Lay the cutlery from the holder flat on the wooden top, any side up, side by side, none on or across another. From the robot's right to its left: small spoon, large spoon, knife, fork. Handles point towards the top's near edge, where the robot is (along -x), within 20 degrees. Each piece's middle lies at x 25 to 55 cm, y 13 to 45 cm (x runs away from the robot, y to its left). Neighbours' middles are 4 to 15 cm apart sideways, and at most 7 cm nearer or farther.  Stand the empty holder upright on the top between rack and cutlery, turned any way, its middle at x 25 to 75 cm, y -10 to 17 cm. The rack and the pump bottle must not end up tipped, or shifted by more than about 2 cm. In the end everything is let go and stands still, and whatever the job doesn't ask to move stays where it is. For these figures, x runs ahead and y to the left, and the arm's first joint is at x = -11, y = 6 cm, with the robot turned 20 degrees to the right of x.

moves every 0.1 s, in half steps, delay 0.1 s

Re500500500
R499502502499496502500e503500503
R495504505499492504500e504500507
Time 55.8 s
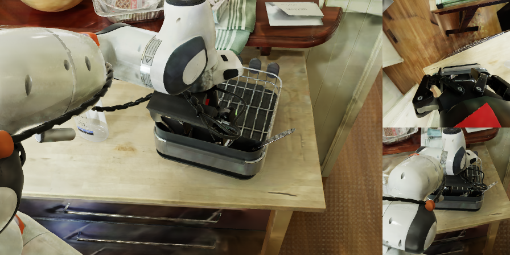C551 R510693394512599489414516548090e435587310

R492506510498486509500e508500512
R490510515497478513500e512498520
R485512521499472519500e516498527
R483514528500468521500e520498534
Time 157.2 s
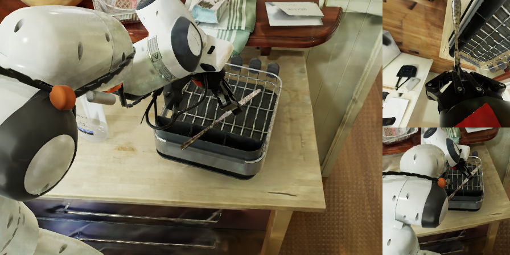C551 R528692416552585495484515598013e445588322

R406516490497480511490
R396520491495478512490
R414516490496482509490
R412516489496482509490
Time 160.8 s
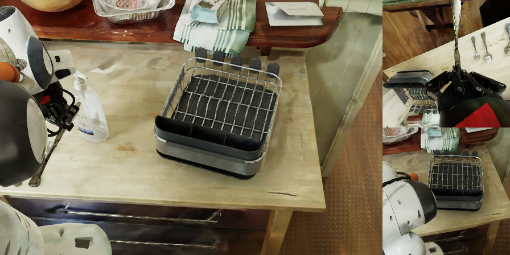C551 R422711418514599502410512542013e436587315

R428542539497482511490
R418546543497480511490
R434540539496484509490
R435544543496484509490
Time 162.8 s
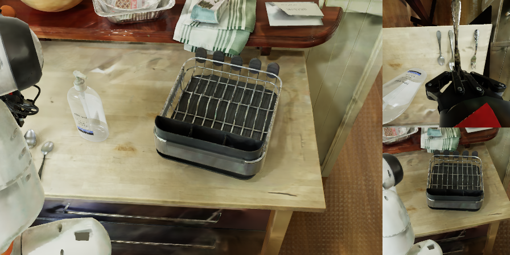C551 R376738442498600493401499511012e421602360

R451556557505508495490
R454554558507506494490
R459552555507506494490
R477540544506506492490
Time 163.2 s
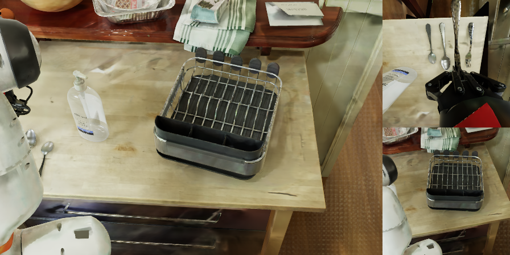C551 R368743448497600493401497511012e417609367

R489540534506506492490
R499540527506506492490
R504540524506506492490
R506538521506506492490
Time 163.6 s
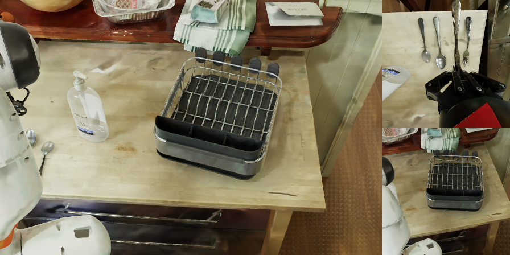C551 R365748450496600493401497511012e415613370

R504536524506506492490
R504534524508506492490
R504534524509506493490
R504534522509506493490
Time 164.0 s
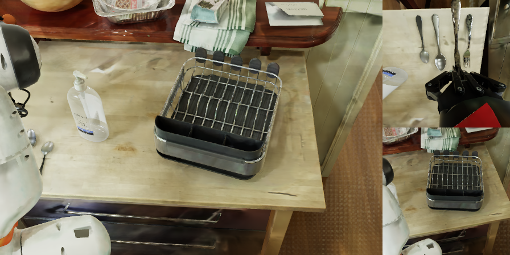C551 R364751451497600492401497511012e414615372

R506530521509506493490
R508524521508506492490
R508518521508506492490
R509514518508506492490
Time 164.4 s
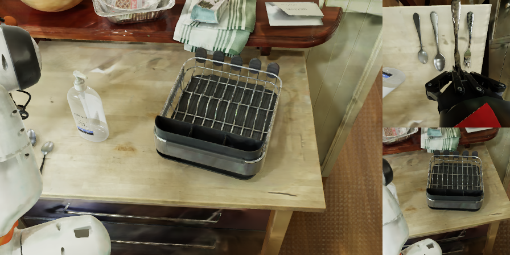C551 R364753451496600492401497511012e413617374

R509512518508506492490
R511512516508506492490
R508512514509506493490
R505510509505504496490
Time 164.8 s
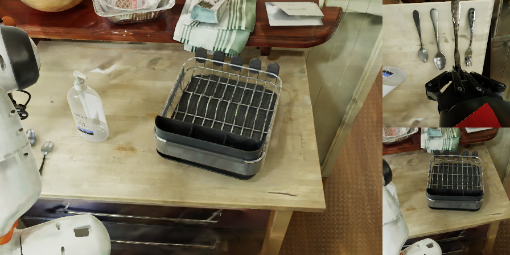C551 R364754453498600494401499512012e413617374

R501506504
R502502501
hold
hold
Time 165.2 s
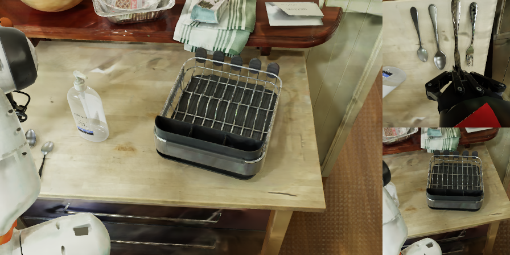C551 R365755453500600496401500514012e412618374

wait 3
R501510498
R501520498
R501528498
R501532498
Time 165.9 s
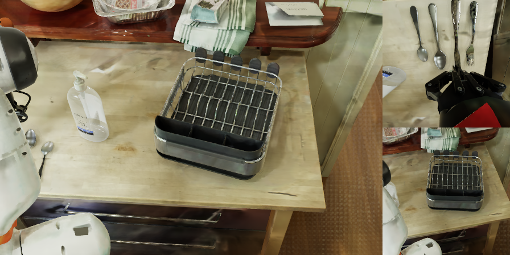C551 R365756454500600496401500514012e411618374

R504528499
R502526501
R502522501
R501522502
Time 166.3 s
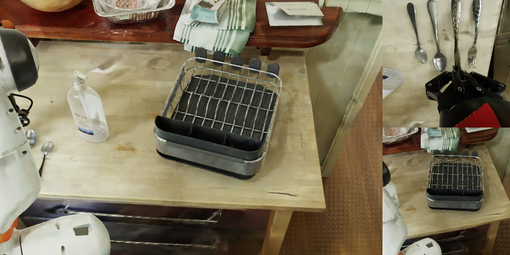C551 R365760453500600496401500514012e411620375

R499520502
R499514504
R499510504
R499506504
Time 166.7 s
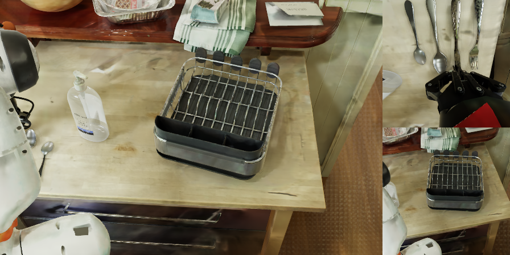C551 R365762453499600495401500514012e411621376

R499504504
R501504504
R501504502
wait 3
R500502500500500500515
R500502500500500500515
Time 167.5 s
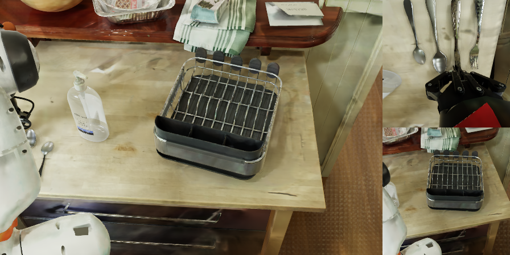C551 R365762453499600496401500514012e411622377

R500502500500500500515
R500502500500500500506
hold
hold
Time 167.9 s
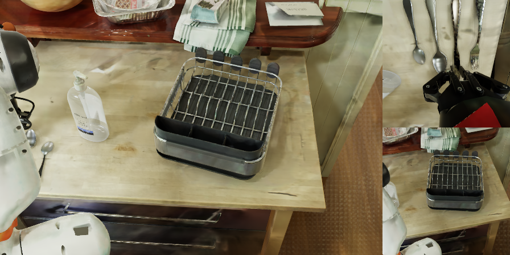C551 R365763454500600496401500514027e411621376

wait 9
R501466498
R501436498
R532412479500500500540
R564396455498500499540
R589408432496506499540
R604424418494514500537
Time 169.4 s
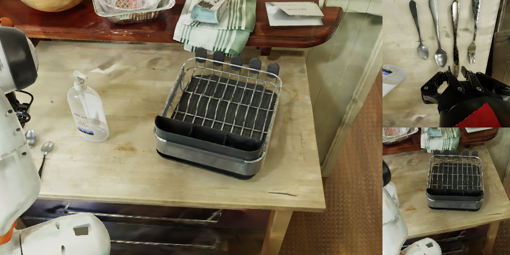C551 R367754455499600499401500515044e412617373

R604440411494522500527
R577460425494518502518
R569464427496522501509
R566464430497528503500
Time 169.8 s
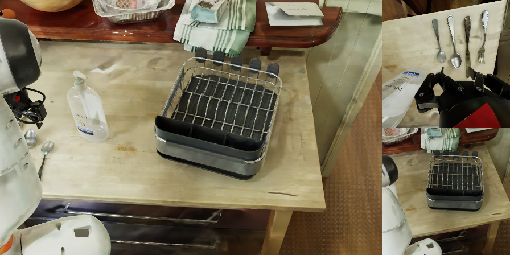C551 R381746448501600497402502521076e418607365

R574462428499534502500
R558468440499528504500
R564464439501528504500
R567464436501532504500
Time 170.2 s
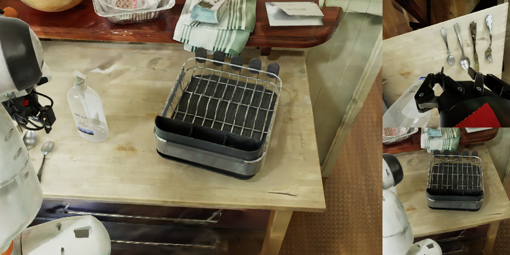C551 R390743441501600496405502532076e422602359

R577462431501536504500
R560468440501530504500
R562466439501530504500
R564464437501532502500
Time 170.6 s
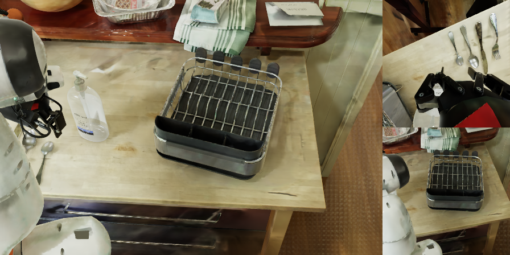C551 R400739436501600496410502544076e426597352

R572462430501536502500
R556468441501528502500
R562466439501530504500
R566466436501532502500
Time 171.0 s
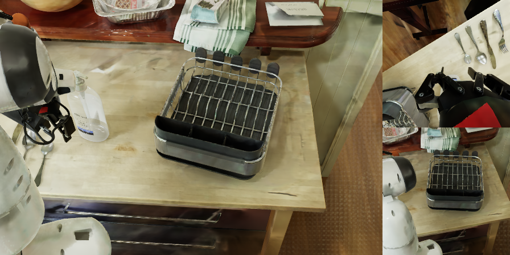C551 R409736430500600497416502555076e429593345

R575464432501536502500
R559470442501528502500
R563468443501528502500
R570466444501530502500
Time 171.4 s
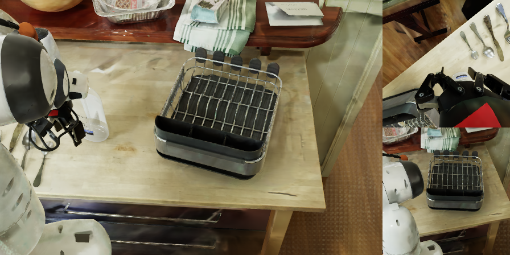C551 R418732425500600497424501565076e433590338

R581466440500534500500
R566472447498528501500
R571470449498528499500
R576468452498530499500
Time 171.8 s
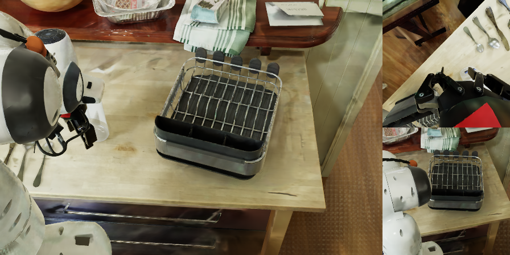C551 R429728421498600499434499575076e437589330

R587466453497534497500
R569472458498526499500
R573472463496528499500
R576472467496528499500
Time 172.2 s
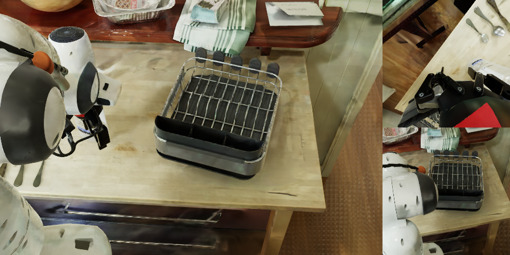C551 R439725419498600500443499582076e439588325

R589470469495532497500
R571476472495526497500
R573474480495528497500
R575472486495530497500
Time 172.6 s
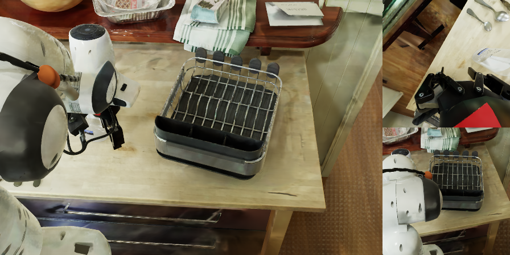C551 R450722418498600501454499589076e441588321

R587470491495532497500
R570476489495526497500
R572476491494526500500
R576476491494530500500
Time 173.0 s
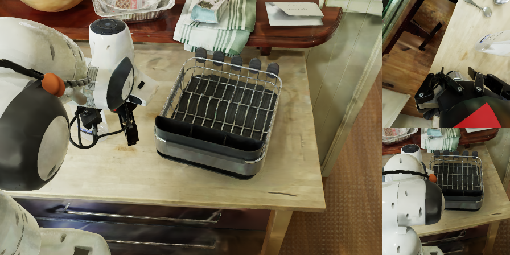C551 R461718419499600501465498594076e442588320

R586474497494534500500
R569482496494526500500
R572484497493528498500
R574486498492530500500
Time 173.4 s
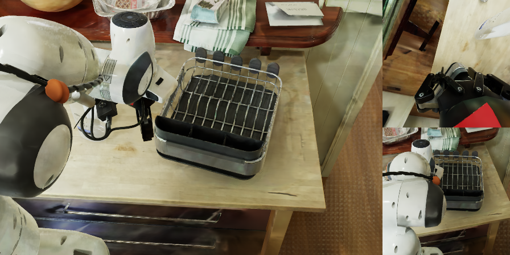C551 R473714420499600503477497597076e443588320

R585484500492534500500
R568488498492526500500
R570488499492528500500
R573486501492530500500
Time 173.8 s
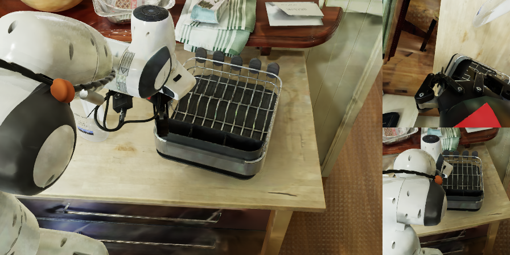C551 R484712421500600503489497599076e444588323

R582482503492534502500
R565488501492526502500
R567486502493528504500
R563488503495528504500
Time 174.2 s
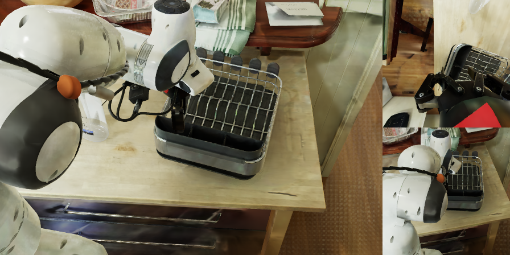C551 R495709422501600502501498600076e445588326

R564488505495530504500
R557488505495528505500
R537494500495522505500
R523510500496520507500
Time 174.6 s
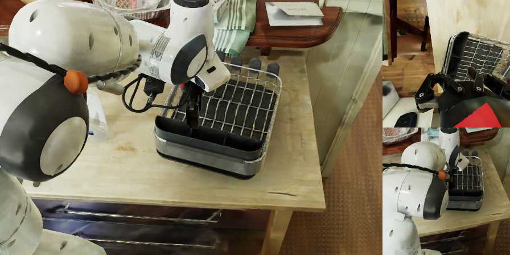C551 R505706423503600502512498599076e447589329

R512522499496520507500
R508528498496520507500
R508528498495518505500
R508526500497518505500
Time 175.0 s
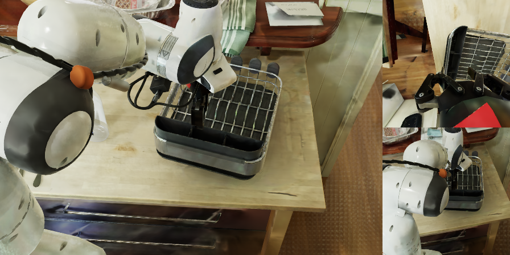C551 R508708423502600501519499598076e448590332

R509522502499516504500
R509522504499516504500
R510522506501516504500
R507518504501514504500
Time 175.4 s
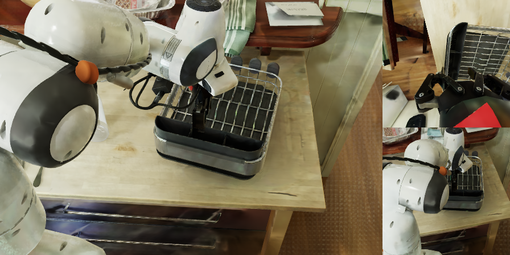C551 R510711423502600499523500597076e449591335

R505514505501512504500
R503510503501510504500
R501506504501508504500
R499506502501508504500
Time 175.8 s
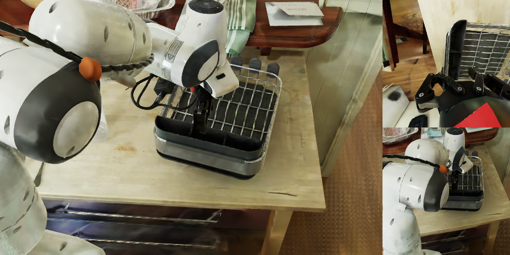C551 R511712423502600499526500597076e449591336

R499506502501508504500
R498504501501506504500
hold
hold
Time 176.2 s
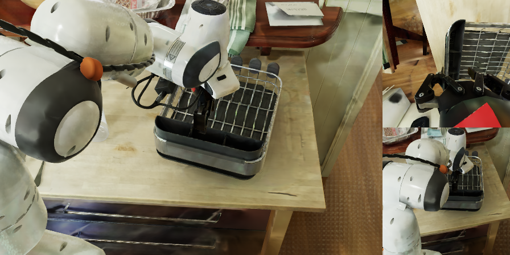C551 R511713423500600500528500596076e449591336

R497500503
R496500501
hold
hold
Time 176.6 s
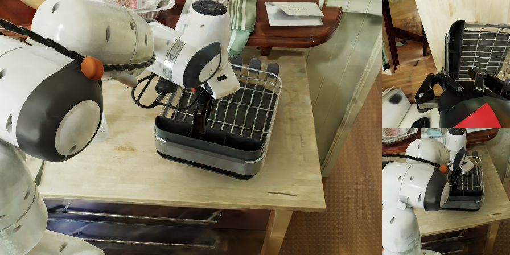C551 R511713424500600500529500596076e450591337

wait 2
R502526499
R504548499500502500500
R504550501
R504556501
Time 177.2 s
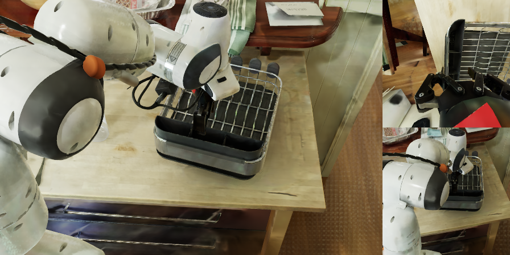C551 R511715424499600500530501595076e450592338

R502554499
R500548500
R499542498
R499528498
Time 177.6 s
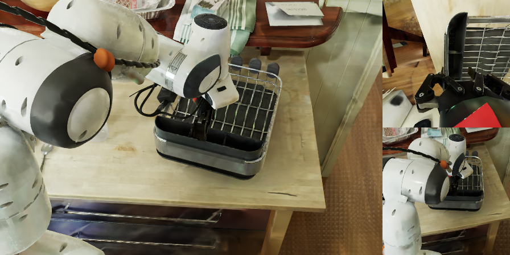C551 R511724424500600499531501595076e452594343

R499522496
R499518496
R499520496
R499522496
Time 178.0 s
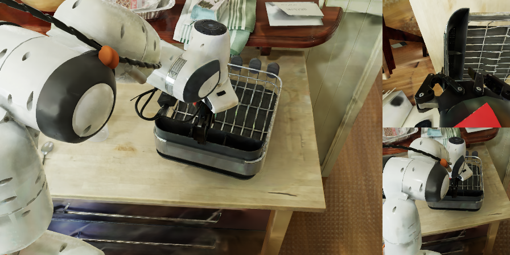C551 R511726424500600499532501595076e452595345

R499524496
R499520496
R499514496502494499500
R499508496502494499500
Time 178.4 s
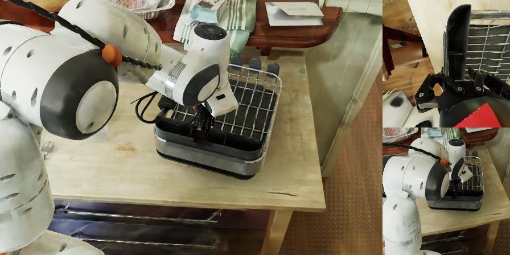C551 R511729424500600499533502595076e453596347

R497504497504494499500
R497500497504494499500
R497500497504494499500
R496500495
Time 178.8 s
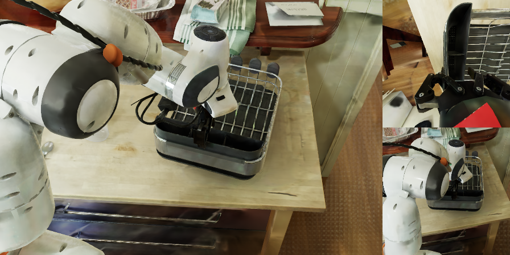C551 R512730424500600499532501595076e453596347

R496498495
R497496497
R497494497
R498494499
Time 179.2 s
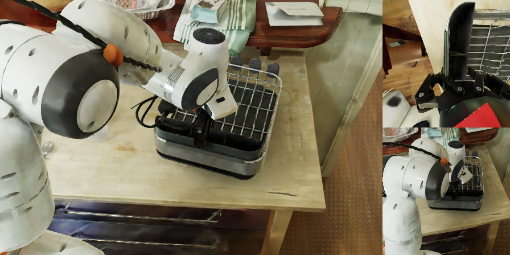C551 R511731424500600500530500595076e453596347

R499494498
R499496498
hold
hold
